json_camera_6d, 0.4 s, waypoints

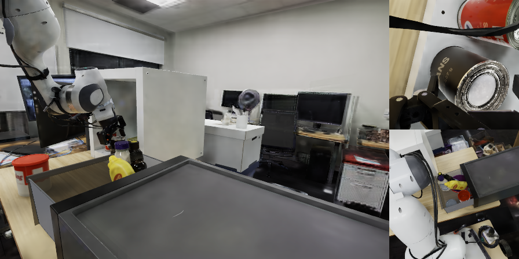R -354 59 869, 9 80 59, 29 -59 76, 88. Camera 350, 4 -98 -21
{"arm": {"position": [-0.354, 0.059, 0.869], "rotation": [-0.953, -0.103, 0.285, 0.289, -0.587, 0.756], "gripper": 0.088}}

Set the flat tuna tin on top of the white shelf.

{"arm": {"position": [-0.353, 0.032, 0.830], "rotation": [-0.953, -0.105, 0.283, 0.290, -0.583, 0.759], "gripper": 0.088}}
